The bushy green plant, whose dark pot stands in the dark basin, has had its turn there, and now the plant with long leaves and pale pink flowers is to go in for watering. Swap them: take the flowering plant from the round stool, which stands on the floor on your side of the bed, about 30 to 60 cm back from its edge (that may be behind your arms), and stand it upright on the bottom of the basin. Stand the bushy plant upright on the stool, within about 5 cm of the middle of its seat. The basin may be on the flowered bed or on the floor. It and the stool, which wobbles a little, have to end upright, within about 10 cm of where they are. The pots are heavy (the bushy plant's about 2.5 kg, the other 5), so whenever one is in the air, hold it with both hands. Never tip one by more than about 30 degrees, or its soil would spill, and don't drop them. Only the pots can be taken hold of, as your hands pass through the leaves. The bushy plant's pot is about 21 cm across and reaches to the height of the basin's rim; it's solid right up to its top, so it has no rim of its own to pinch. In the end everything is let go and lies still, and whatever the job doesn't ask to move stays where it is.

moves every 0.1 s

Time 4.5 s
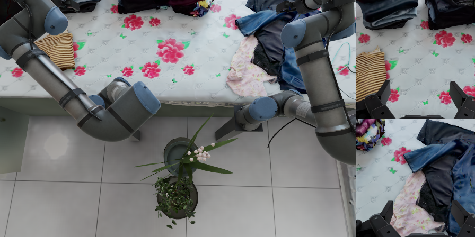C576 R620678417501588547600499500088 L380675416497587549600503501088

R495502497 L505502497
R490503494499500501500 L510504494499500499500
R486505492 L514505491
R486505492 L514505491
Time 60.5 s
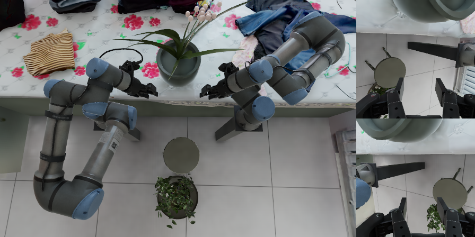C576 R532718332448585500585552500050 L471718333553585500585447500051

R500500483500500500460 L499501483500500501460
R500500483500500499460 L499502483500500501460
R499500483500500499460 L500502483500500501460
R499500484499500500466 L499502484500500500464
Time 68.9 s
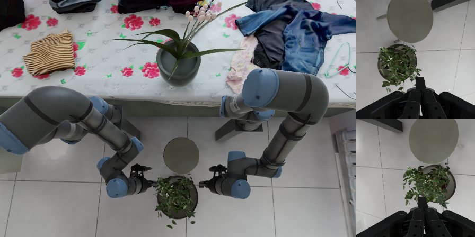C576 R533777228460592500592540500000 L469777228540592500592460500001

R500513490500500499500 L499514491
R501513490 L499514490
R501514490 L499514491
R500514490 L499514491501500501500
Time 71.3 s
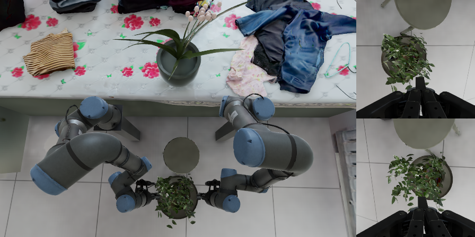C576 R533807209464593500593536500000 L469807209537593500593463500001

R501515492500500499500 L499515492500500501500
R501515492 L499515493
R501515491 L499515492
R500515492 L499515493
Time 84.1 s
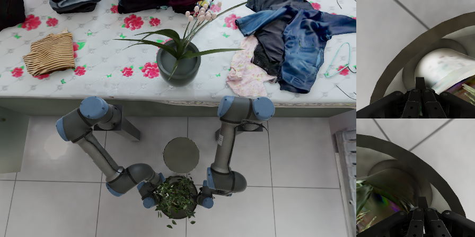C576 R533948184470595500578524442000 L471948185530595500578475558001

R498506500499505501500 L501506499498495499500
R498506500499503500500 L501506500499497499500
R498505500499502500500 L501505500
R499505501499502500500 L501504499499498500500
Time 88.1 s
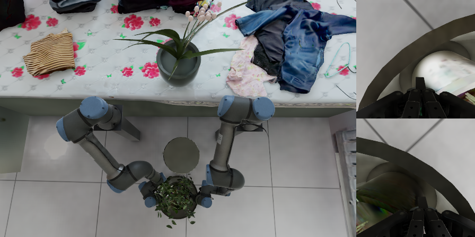C576 R530953184469595500573523435000 L473952185530595500574477563000

R496498498 L507495496
R495497498 L508495496
R495497497 L508494495
R495496497 L508494494
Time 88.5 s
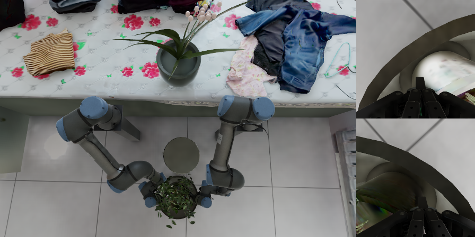C576 R530953184470595500573523436000 L473952185529596500574477563000

R495496497 L508493494
R495496498 L509493495
R495495497 L509492495
R495494497 L509491494
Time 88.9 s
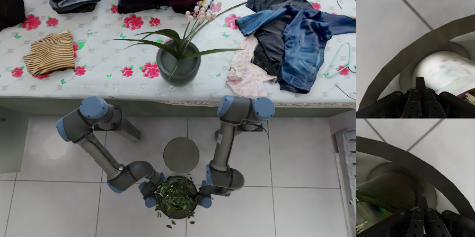C576 R530952184470595500573523436000 L473952185529596500574477563000

R495492496 L509489494
R495491496 L509487493
R495488496 L509485493
R495487496 L509483493
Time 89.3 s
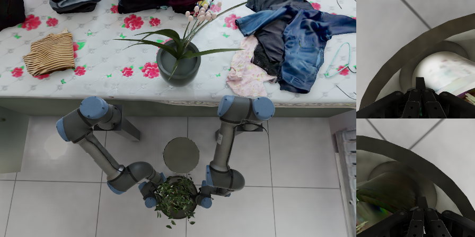C576 R530950184470595500573523436000 L473950185529596501574477563000

R495487496 L509484493
R495488496 L509485493
R495488497 L509485493
R495487497 L509483494
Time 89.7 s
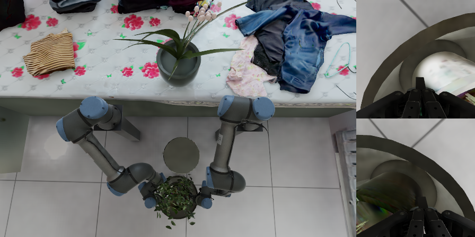C576 R530947184470595500573523436000 L473947185529596500574477563000

R495488497 L509484494
R496490497 L509486494
R496493497 L509490494
R496495497 L509492494
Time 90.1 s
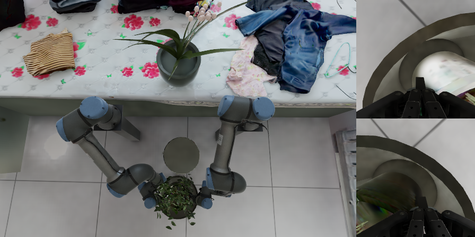C576 R530945184470595500573523436000 L473945185529596500574477563000

R495496497 L509493494
R495496497 L509493494
R495496497 L509493494
R496496497 L509493494
R496496497 L509493494
R495496497 L509493494
R495496496 L509493494
R495496496 L509493494
R495496496 L509493494
R495496496 L509493494
R495496496 L509493494
R495495497 L509492494
R495494497 L509492494
R495492497 L509489494
R495491496 L509488494
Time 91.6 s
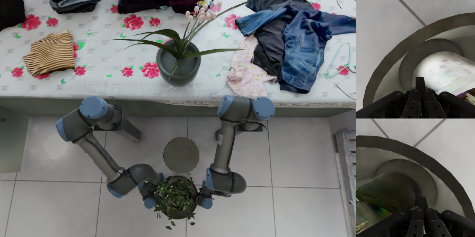C576 R530944185470595500573523436000 L473944185529596500574477563000

R495488496 L509484494
R495487496 L509484494
R495485497 L509481494
R495484497 L509481493
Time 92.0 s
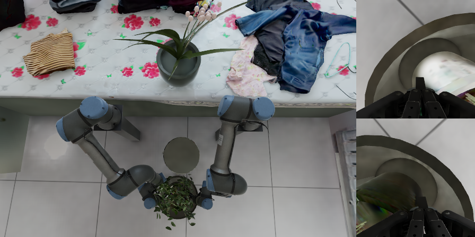C576 R530941184470595500573523436000 L473941185529596500574477563000

R495481497 L509478493
R495480496 L509477493
R495479496 L509475494
R495481496 L509478494
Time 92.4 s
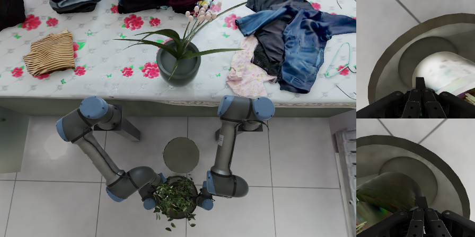C576 R530935184470595500573523436000 L473935185529596500574477563000

R495481497 L509478494
R495481497 L509478494
R495479497 L509476494
R495481497 L509478494
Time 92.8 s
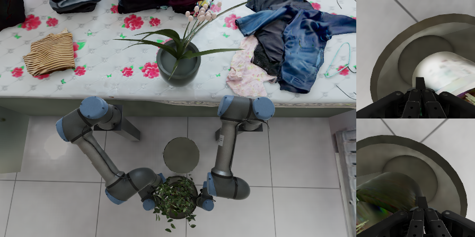C576 R530930184470595500573523436000 L473930185529596500574477563000

R495481497 L509478494
R495481497 L509477494
R495479497 L509476494
R495481497 L509477494
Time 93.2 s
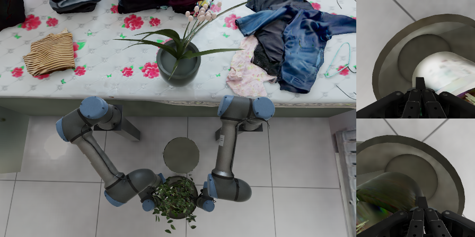C576 R530924184470595500573523436000 L473924185529596500574477563000

R495481497 L509478494
R495481497 L509477494
R495479497 L509476494
R495481497 L509477494
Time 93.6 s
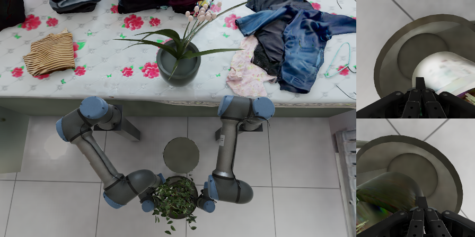C576 R530919184470595500573523436000 L473919185529596501574477563000

R495481498 L509478494
R495480498 L509478495
R495479498 L508476495
R495480497 L508477495
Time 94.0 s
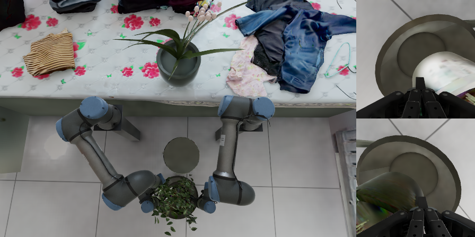C576 R530913184470595500573523436000 L473913185529596500574477563000

R495481497 L508478495
R495481497 L509478495
R495480497 L508477495
R495481498 L508478495
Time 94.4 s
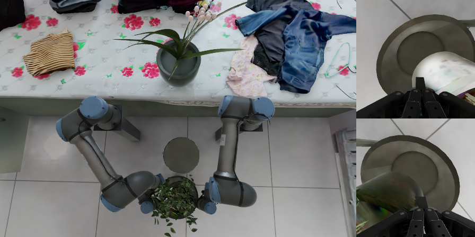C576 R530908184470595500573523436000 L473908185529596500574477563000

R495481498 L508478495
R495480498 L508478495
R495479498 L508476495
R495481498 L508478495
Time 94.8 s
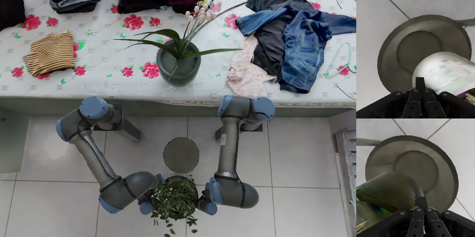C576 R530902184470595500573523436000 L473902185529596500574477563000

R495482498 L508478495
R495481498 L508478495
R495479498 L508476495
R495481497 L508478495
